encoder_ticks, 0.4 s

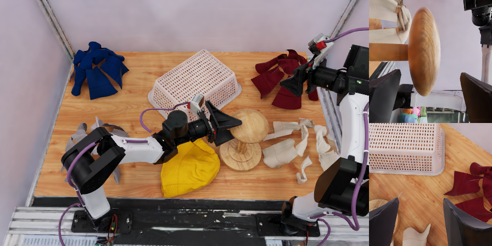R joints -18 84 82 -36 -57 -33, 390 -293 289, 66 66 -34, 70 -71 -1, 60. L joints -50 100 47 54 20 -90, 246 -122 217, 35 -94 1, -1 1 100, 80. Camera -170 13 951, 51 3 -86, 2 -100 -2
1848,3009,2981,1634,1404,1669,60,1484,3190,2584,2663,2278,1028,80

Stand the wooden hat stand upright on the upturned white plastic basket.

1848,3009,2981,1634,1404,1669,60,1473,3225,2627,2635,2265,1030,79
